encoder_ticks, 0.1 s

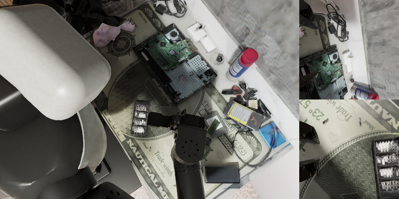R joints -30 -50 63 -120 44 16 86, 312 -168 43, 0 0 -100, 70 71 0, 34. L joints 19 10 28 -154 -13 74 -55, 379 335 227, 79 -22 -58, -27 -96 1, 92. Camera 148 -201 964, 15 23 -96, 84 -54 0
1707,1477,2760,678,2546,2235,3025,34,2267,2158,2371,299,1897,2891,1427,92

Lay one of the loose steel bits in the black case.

1699,1485,2758,682,2544,2240,3034,33,2267,2158,2371,299,1897,2891,1427,92
